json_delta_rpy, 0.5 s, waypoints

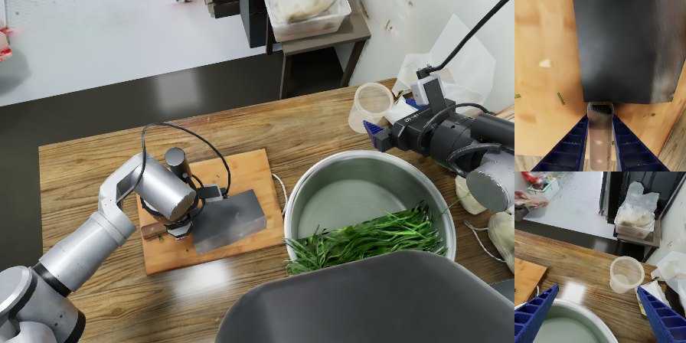R 439 -323 264, 78 21 -59, 26 -97 0, 103. L 372 159 36, 0 0 -100, -100 -10 0, 31. Camera 142 20 922, 33 -8 -94, -23 -97 0

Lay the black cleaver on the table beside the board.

{"left": {"position": {"x": 0.2, "y": -0.5, "z": 44.7}, "rotation": {"roll": -0.2, "pitch": 0.0, "yaw": -0.1}, "grip": 0.00}}
